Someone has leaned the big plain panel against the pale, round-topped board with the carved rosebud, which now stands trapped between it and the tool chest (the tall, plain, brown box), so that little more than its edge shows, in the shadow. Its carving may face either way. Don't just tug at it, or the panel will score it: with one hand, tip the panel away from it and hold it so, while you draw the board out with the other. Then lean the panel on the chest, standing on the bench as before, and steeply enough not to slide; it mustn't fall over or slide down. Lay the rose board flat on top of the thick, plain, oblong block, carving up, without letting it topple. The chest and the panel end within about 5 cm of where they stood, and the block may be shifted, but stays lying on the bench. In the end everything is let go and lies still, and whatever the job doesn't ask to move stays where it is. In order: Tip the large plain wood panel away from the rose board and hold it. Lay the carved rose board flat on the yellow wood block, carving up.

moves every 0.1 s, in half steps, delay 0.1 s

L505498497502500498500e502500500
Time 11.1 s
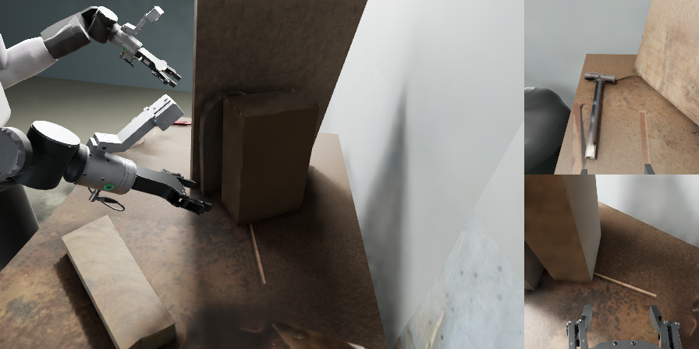C534 R481602379568558545554502416071e362594349 L439602528580560497498498400070e318591496

L521494485507504495500e506500501
L543484463512508490500e512502502
L563474444517512485500e518502503
L577460420520516479500e521502506
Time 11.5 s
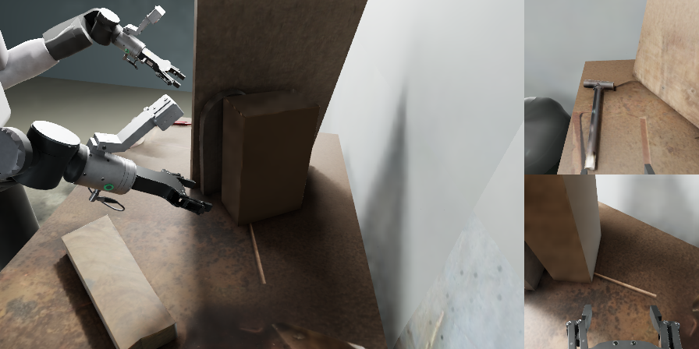C534 R481602379568558545554502416071e362594349 L445600524583556499495505400070e319591496

L585446399521516471500e525502506
L587432377522518465500e527502507
L580422358519518463500e529502507
L566410343514518458500e531500508
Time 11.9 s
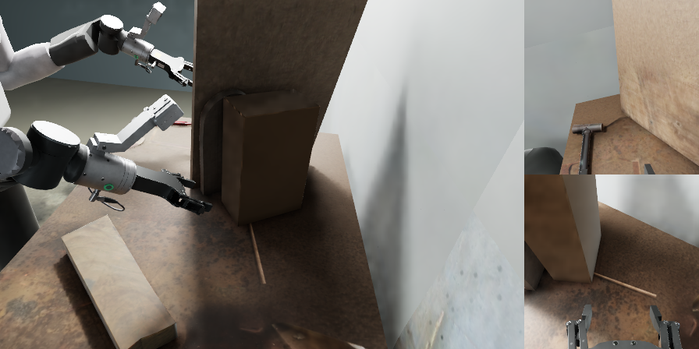C534 R481602379568558545554502416071e362594349 L463587501594534497488525404070e325592498

L548404334508518455500e531500508
L526404330502518456500e531498508
L505406334495518457500e531498508
L487412345491516460500e530498505
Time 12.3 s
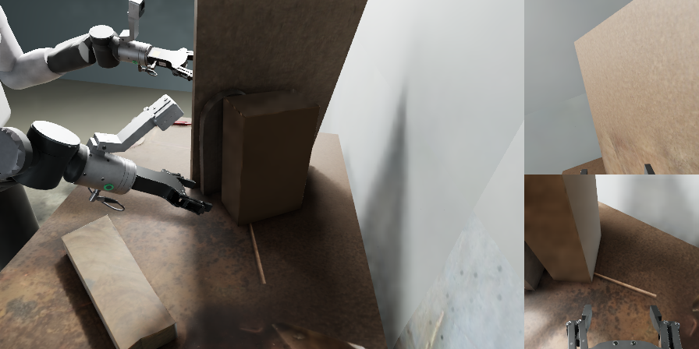C534 R481602379568558545554502416071e362594349 L470569473599506489488531406070e330591499

L471426363486514465500e528498505
L462436380483512471500e525496506
L459452401483510479500e521496506
L461464424485510483500e517496505
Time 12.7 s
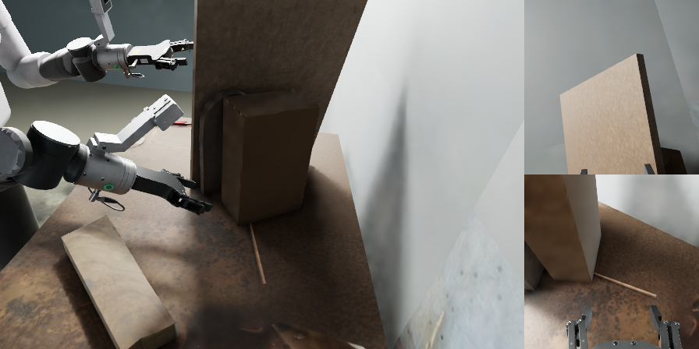C534 R481602379568558545554502416071e362594349 L463553446596479483487523403070e335591500

L469474448488508488500e511498504
L481488470493504495500e508498503
L492494486e504500501
L497496495
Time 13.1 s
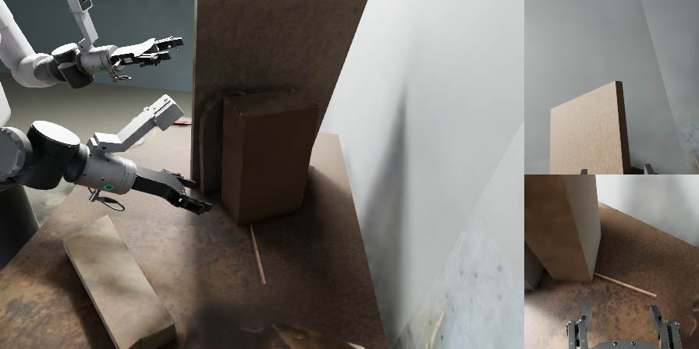C534 R481602379568558545554502416071e362594349 L459550439594474481485518403070e337591500

hold
hold
hold
hold
R496504510503500496478 L509500495501492496500
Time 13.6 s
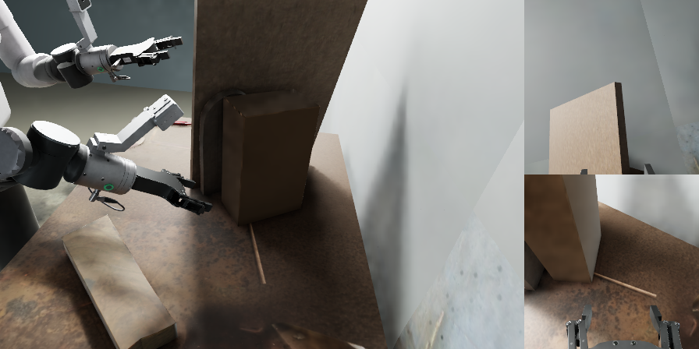C534 R481602379568558545554502416071e361594350 L459550439594473481485518403070e338591499

R493508519503500492478 L516502491501484492500
R486516532508498491485 L525508482502476490500
R485518540510498490500 L530508481502472486500
R484520544510498490500 L532506477500470486500
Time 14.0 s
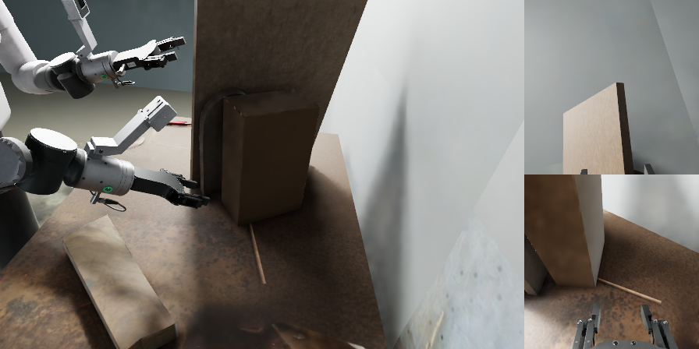C534 R480603383571552547555501416049e357595353 L462550438594467494500520402070e342593492

R482518544510498492500 L532506481500470486500
R482516544510500492500 L532502481502470486500
R484514544512500492500e462496508 L533502486502468488500
R483514548512500492500e464494496 L536496490502468486484e574478450
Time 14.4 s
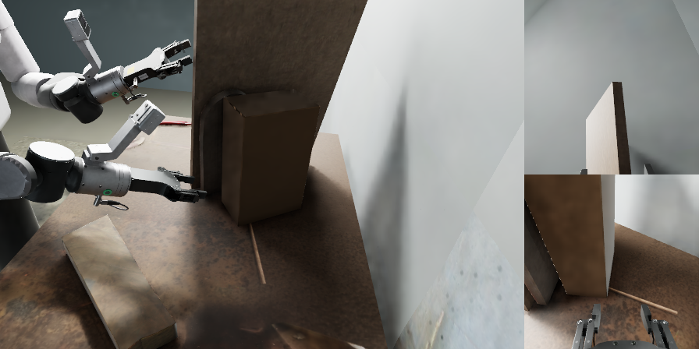C534 R477605393575541552555503417049e349595360 L469550436588456517528519406070e353592476

R482518544509498494500 L538492494502470486484e581468455
R482516546511498494500 L543480499506478489474
R484514544512500492500 L544474504504482490483
R484512546512500492500e474492487 L527484509501490494460
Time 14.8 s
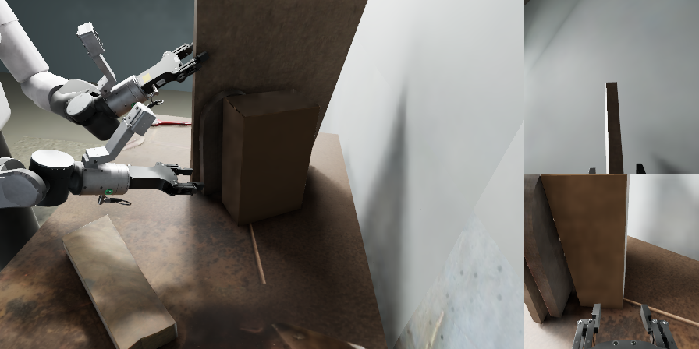C534 R475607401578532555556505417049e343594361 L476547436580449532546517413042e364588468

R484512546511500494500e478492474 L512492500500498498460
R482516544507500493500 L502502498500500500469
R482514546510500492500 L502502498500500500484
R482514546512500492500e486494487 L497500506498500500484
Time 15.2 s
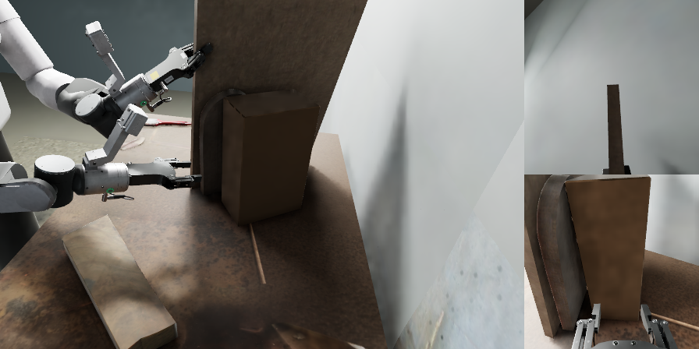C534 R472608410580522556556508417049e340593360 L477546436579448533547517414017e367586468

R484514546512502492500e492496476 L494500513496500499483
R482516546508500491500 L481496537490500496490e491506529
R483514548510500492500 L470494554485500491490e483512538
R486512544510502492500e501500492 L464496567484498489490
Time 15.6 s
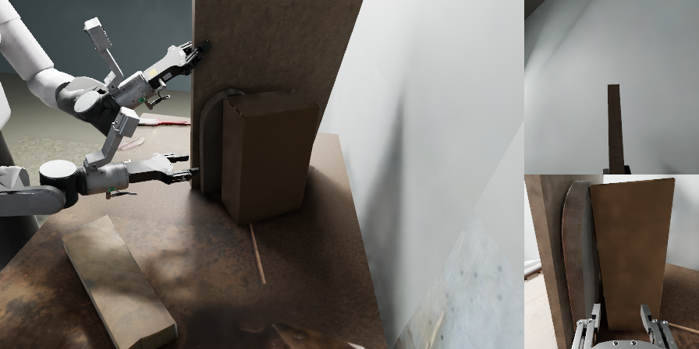C534 R470609418582512556555510417049e338593359 L474545442577448536547510412017e366587471

R486512542510502492500e507500481 L464498569483500491490
R489510529505500495500 L476500546489500494490
R491508527505500497500 L478502543489498494490
R493504527505502493500e513502486 L476502544487500494490
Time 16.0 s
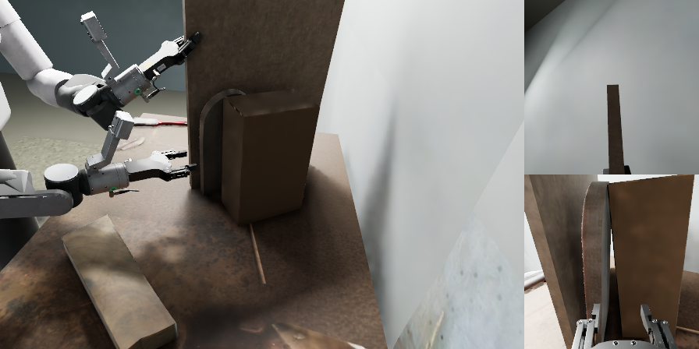C534 R468611424583505555555511417049e339593358 L469545452575447540547500412017e361590476

R491506529507502493500e518502479 L475504548487500494490e466514508
R493506517 L487502530492498497490e474510495
R496504513502500498500 L490504525494498497490
R498500512503502496500 L490502525494500497490
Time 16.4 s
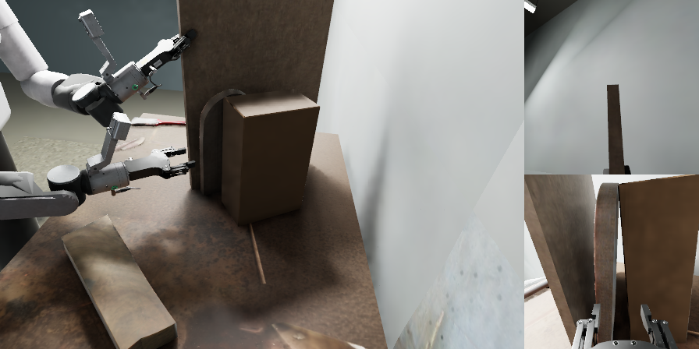C534 R466612428584500554554512417049e341593356 L465545458573447544548493412017e357591478

R497502516e517502485 L487502526494500497490
R498502512503500496500e520502477 L490502521494500499490
R496502510 L493502517e485506493
R499504508 L495502515496500497490e485506491
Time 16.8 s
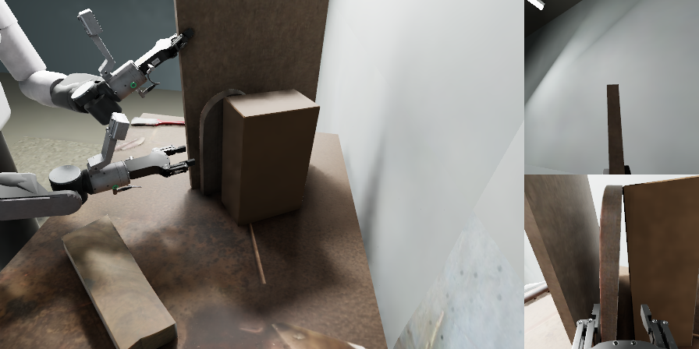C534 R466612431584498554554513417049e343593355 L463546462572448545547489412017e354592479

R499502508500502498500 L495502515
R499500508e512500490 L495500515496498497490
R497502508502500498500e515500486 L495500515
R499500506 L496500511
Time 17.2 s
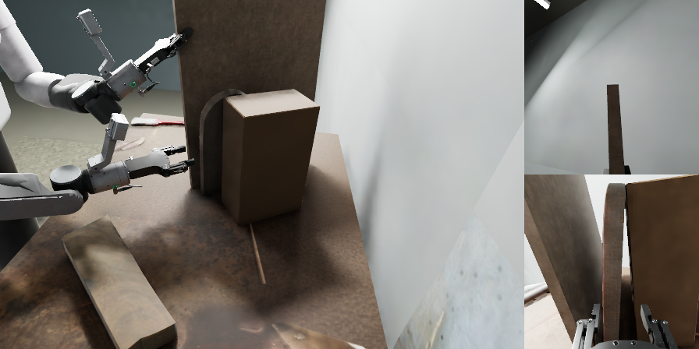C534 R465612432584496553553513416049e344593354 L462546464571448547547487413017e352593478

L499500508
L499498504
L501498504
L501498504
L499498504
L499498504
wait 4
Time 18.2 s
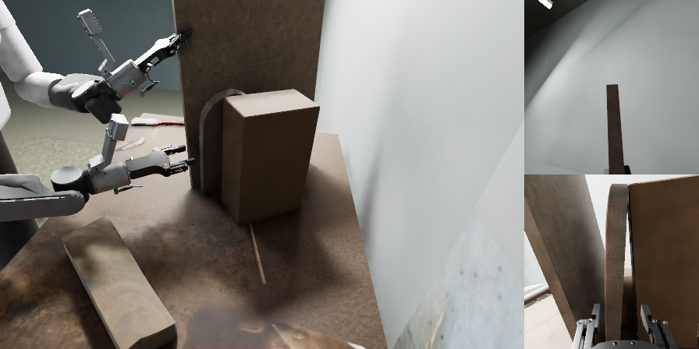C534 R465612432584496554554512417049e346594355 L462546465571448547548487413017e352593479

hold
R512500512500504500500
R524502523500508500500
R537500535502508500500
R542500538502506500500e548512527
R546498539e557510520
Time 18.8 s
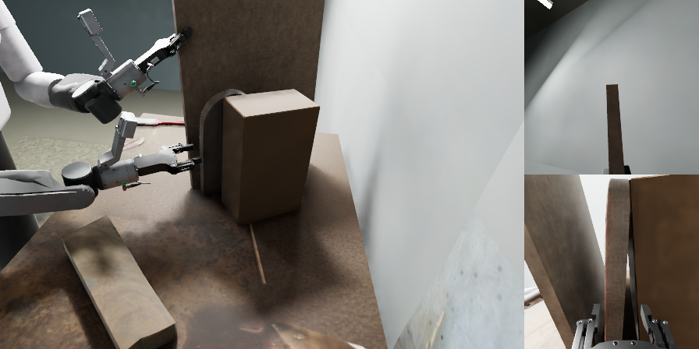C534 R472613437587496548548513414049e350595360 L462546465571448547548487413017e352593479

R548496537498502498500
R542498526 Le494502489
R532498524 Le494502489
R518500513500500502460e529500497
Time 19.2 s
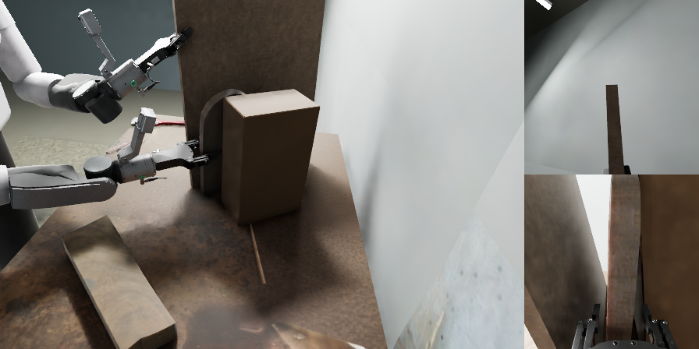C534 R480613442588496547548512413049e359596363 L462546465571448547548487413017e352593478

R507498507500500500460e518500489
R500498502498498500464
R500498500500500500474
R500498500500500500474
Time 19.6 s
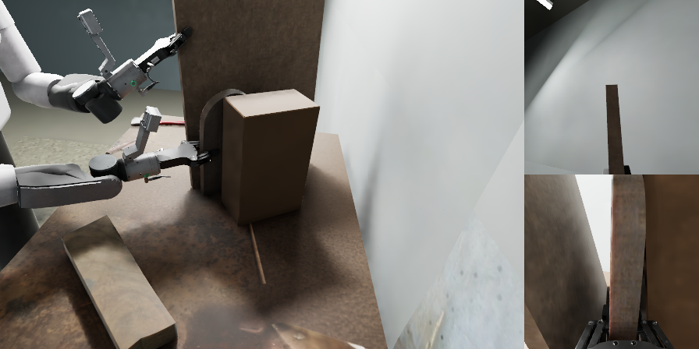C534 R480613443588496548548512413027e361596363 L462546465571448547548487413017e351593478

R500500500500500500474
R490490498496498497490
R480482498493498495490
R460474485491494492490
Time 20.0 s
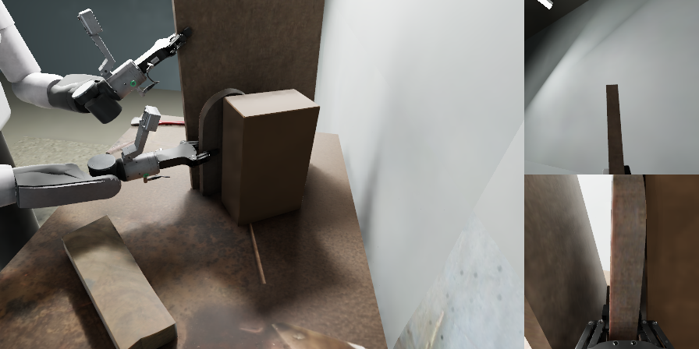C534 R479612443588497548548509413027e360596360 L462546465571448547548487413017e351593477

R446468474493488493490e469488434
R440474461495486495490e465482421
R439480457496486497490
R446484460498488500490
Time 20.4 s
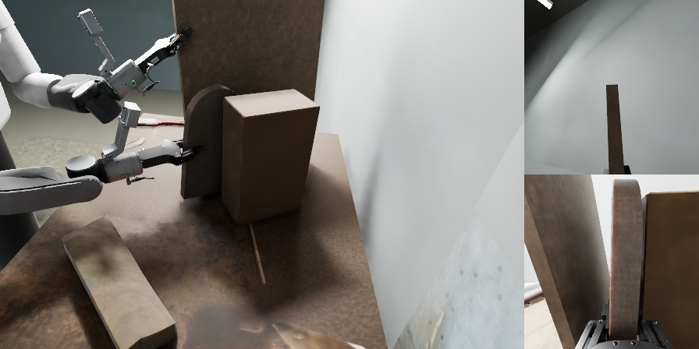C534 R468608436583496556556504417027e354593348 L462546465571448547548487413017e351593477

R451484455503490505490
R450482449508490510490
R449484444508490512490
R457486442515494519490
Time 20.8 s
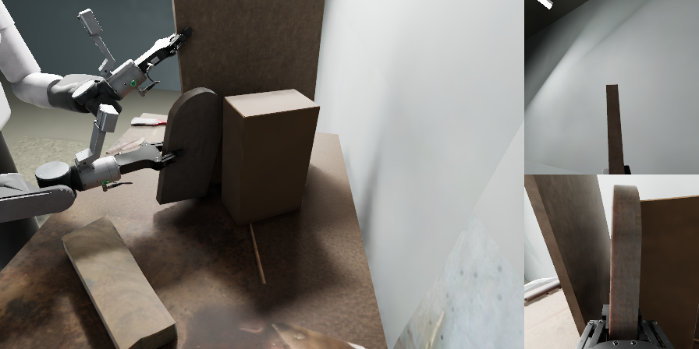C534 R459606428580499560560510421027e347588337 L462546465571448547548487413017e351593477

R464486439522498524490e453462457
R472488440524500525490e453464467
R476492441526500525490
R479494437528502525490
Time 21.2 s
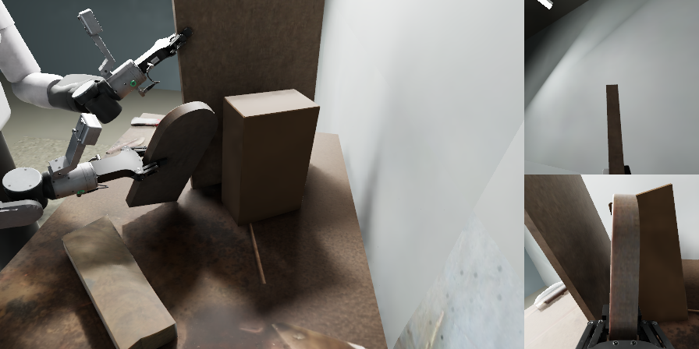C534 R452605414579504562556537426027e338580328 L462546465571448547548487413017e351593477

R477494435528502523490
R475494435529500521490
R475496433529502519490
R476500431529502519490e464464487
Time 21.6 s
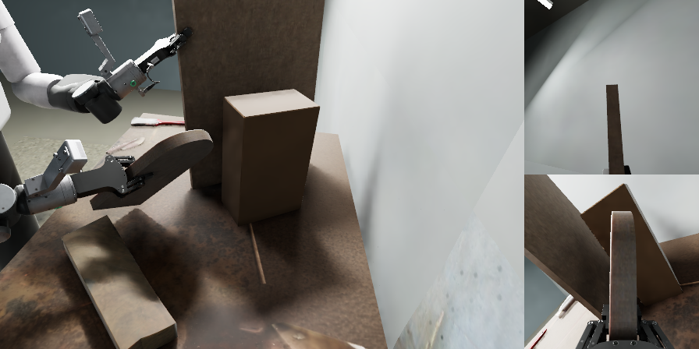C534 R448605401579504561546561436027e332573323 L462546465571448547548487413017e351593477

R473504432529502519490
R485504457516502511490
R483510458516500511490 L506500491
R479508448528500515490 L509498483504500503490
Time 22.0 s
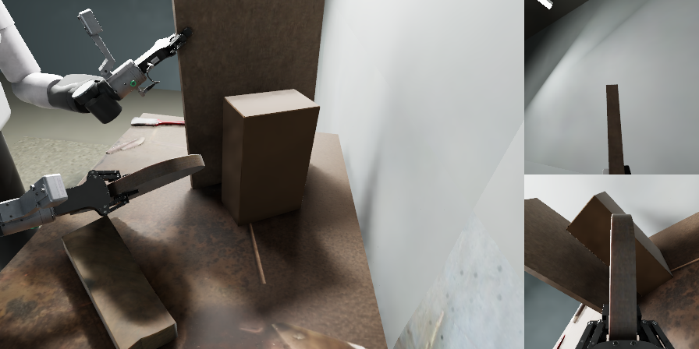C534 R444607391579504561539574445027e327568321 L462546465571448547548487413017e351593477

R486510455518502511490 L508498487
R483512456516500511490 L517498471507502505490
R476512449526500515490 L527498452513500508490
R483514456518502511490 L524498457511500506490
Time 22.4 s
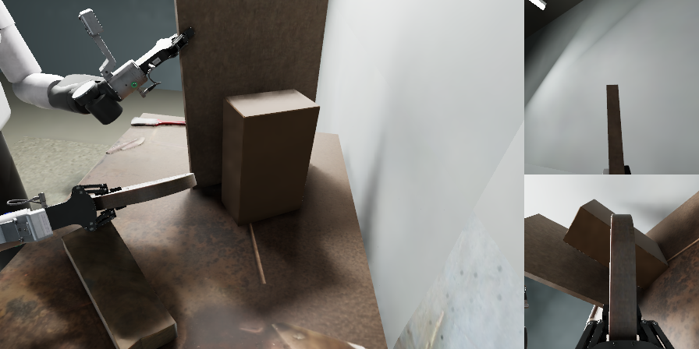C534 R440611380580502560528587460027e324564319 L465545459573448544548493413017e354592475

R481518458518500511490 L524500454511500506490
R478520451526500515490 L530502444515500509490
R482520454518500513490 L527504452513502508490
R481522458518500511490 L525506452513502508490e530486493
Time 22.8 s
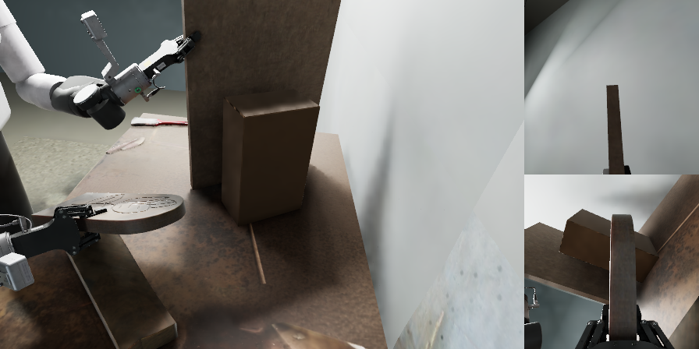C534 R436616371580503560518594472027e323562318 L470545450575447540548502412016e359590471

R478524451524500512490e499504504 L530508444515500509490e536484490
R483526456520500512490e499506506 L527508450513500508490
R489520459519502509490 L524510456513500508490
R490518464519500509490 L523512459511500508490
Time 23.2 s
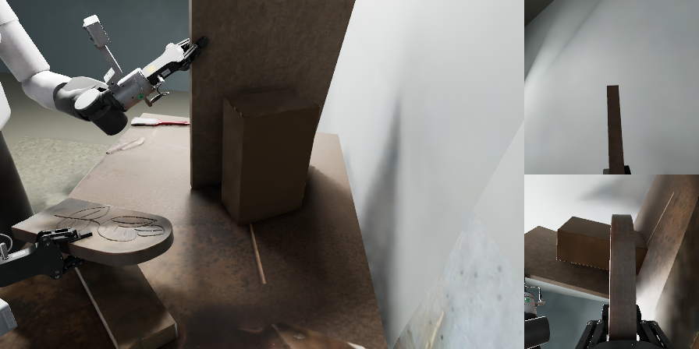C534 R432622363580501560509599485027e324562318 L475545441578447535547512413017e365588469

R488522465517500509490 L521512461511500508490
R491516472513500506490 L518512469509500506490e530482501
R498504486510500502490 L511510482506498503490
R502502490508500501490 L508508487504498503490
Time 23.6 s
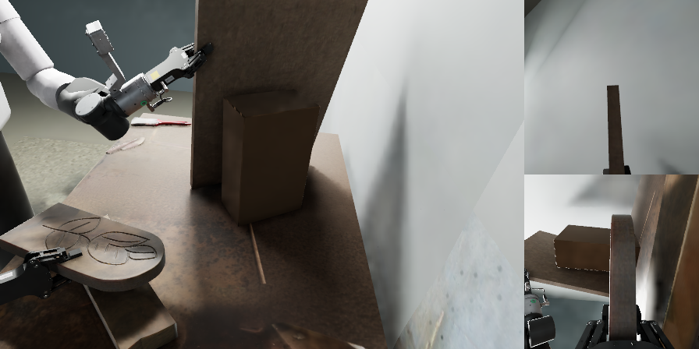C534 R429627357580502560503600493027e325563318 L478546435579448532547518413017e369585467

R501504492508500501490 L508508489503498505490
R499506492506500501490 L508508489
R501502494506500499490 L506508491504500503490
R503500494506500499490 L505508493
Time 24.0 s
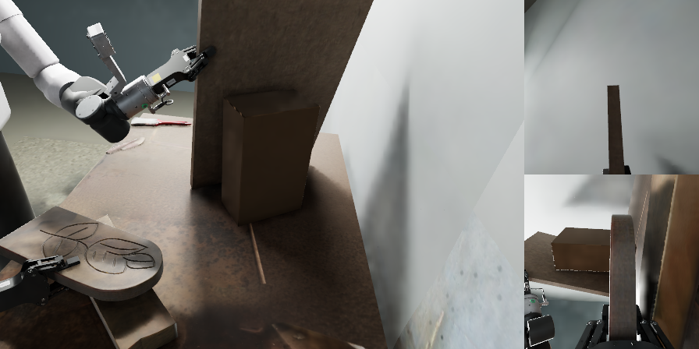C534 R428630355580502560500600496027e327564318 L480546432580449531546521414017e373583468

R503500492506500499490 L505508493504498503490
R503500492506500499490 L505508493
R503500494506500499490 L505508493504498503490
R502496498 L503508496
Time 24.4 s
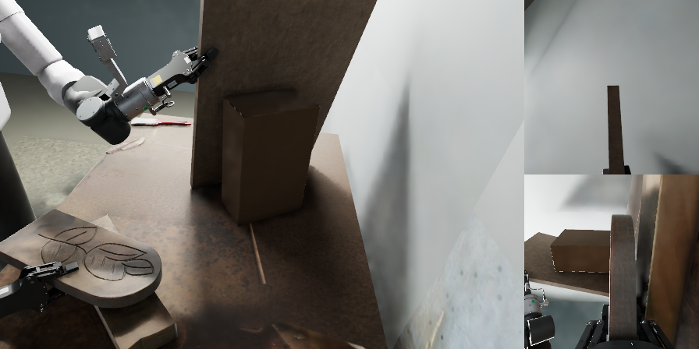C534 R428632354580502560499600498027e328565318 L481547431580448530546523414017e375581469

R504490501 L502508500
R504488501 L502506502
R504488501 L499506504
R504488501 L499506504
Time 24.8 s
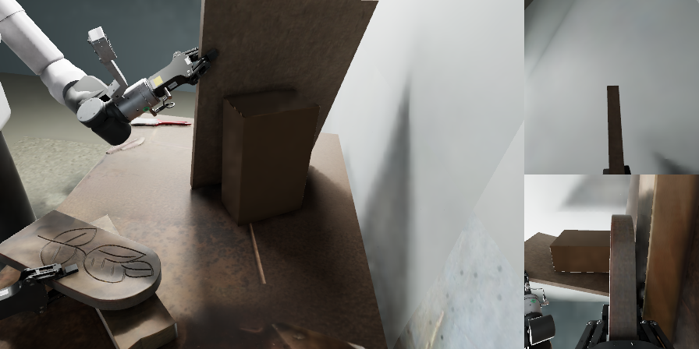C534 R428632354580502560499600498027e328566318 L481547430580448529546523414017e376581469

R504488501 L499506504
R504492501 L499506504
R504494501 L500506502
R502496500 L502506502
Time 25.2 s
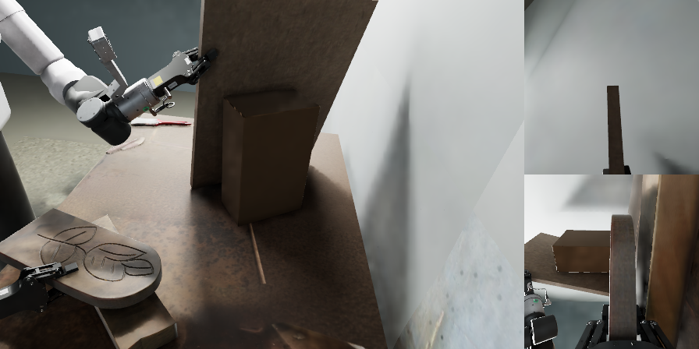C534 R428631354580500560500600500027e328566318 L481547430580448530547523415017e376581469

L502506502
L502506502
L500506502
L500506502
R503500496500510500490 L502506502
R503500492500520500490 L502506502
